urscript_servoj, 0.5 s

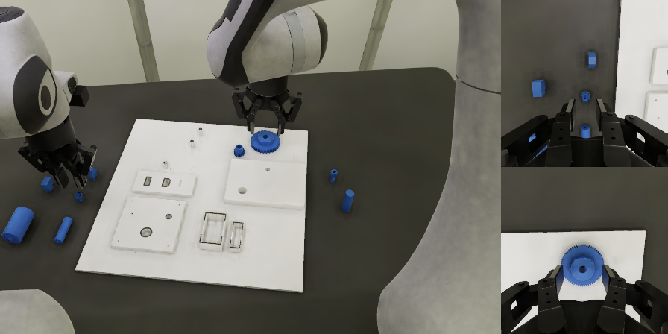R joints 15 23 -3 -127 3 150 -19, 540 -134 52, 0 1 -100, -27 -96 -1, 47. L joints 7 10 -7 -147 1 157 -31, 450 245 61, 0 -1 -100, -26 -97 1, 25. Camera -151 5 702, 67 -10 -74, -15 -99 0
servoj([0.2667, 0.3980, -0.0496, -2.2157, 0.0474, 2.6176, -0.3351]) # right
rq_move(114) # right
servoj([0.1179, 0.1702, -0.1158, -2.5674, 0.0261, 2.7397, -0.5473]) # left
rq_move(180) # left

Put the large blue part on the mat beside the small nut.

servoj([0.2664, 0.4228, -0.0480, -2.2096, 0.0458, 2.6345, -0.3344]) # right
